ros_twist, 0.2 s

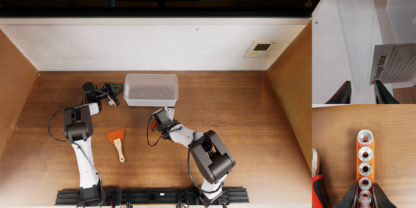R 377 -80 17, 56 -8 -83, -12 -99 2, 17. L 570 183 92, 43 -90 -2, -2 1 -100, 26. Camera 26 -8 896, 47 -1 -88, -1 -100 1

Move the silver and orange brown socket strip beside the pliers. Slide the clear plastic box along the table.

right_twist: {linear: {x: 0.000, y: 0.000, z: 0.000}, angular: {x: 0.00, y: 0.00, z: 0.00}}
right_gripper: {position: 0.000}
left_twist: {linear: {x: 0.002, y: -0.010, z: -0.001}, angular: {x: -0.04, y: -0.01, z: -0.19}}
left_gripper: {position: 0.026}
